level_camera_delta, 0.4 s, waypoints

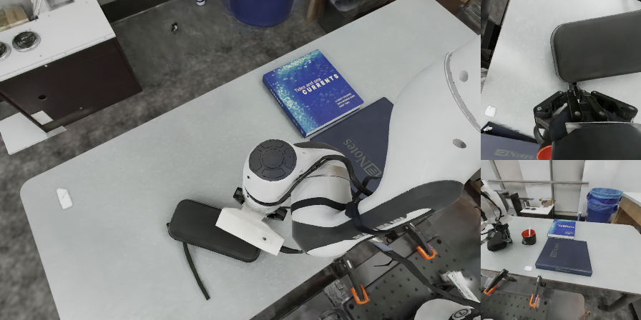R 45 742 169, -1 100 0, -90 -1 44, 6. Camera 768, 0 92 39, 100 0 0

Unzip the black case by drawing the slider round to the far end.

R511502494500503498495
